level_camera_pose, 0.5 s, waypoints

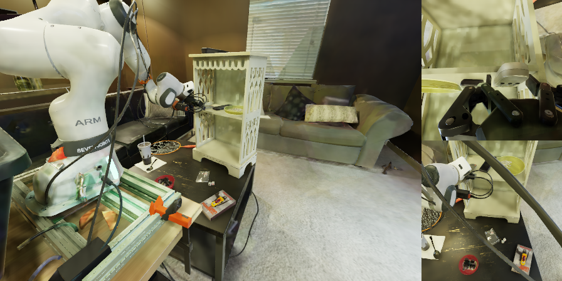R -68 258 1139, 57 60 56, -70 0 71, 62. Camera 674, 0 41 91, 100 0 0
R483564535557560556430500571062

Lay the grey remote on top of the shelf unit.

R483564534557560556430500571018
